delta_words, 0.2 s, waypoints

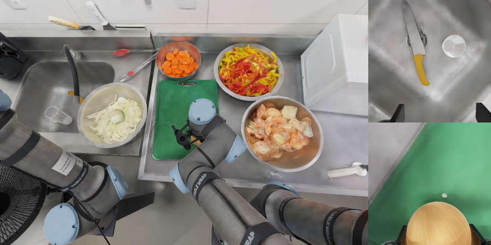R 26 763 192, 0 100 0, -59 0 81, 74. L -795 613 482, 0 100 0, -79 0 -61, 88. Camera 1020, -5 94 33, 100 5 0

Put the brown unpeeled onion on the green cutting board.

R down 5 tipaway 0 open 14 L right 0 tipaway 0
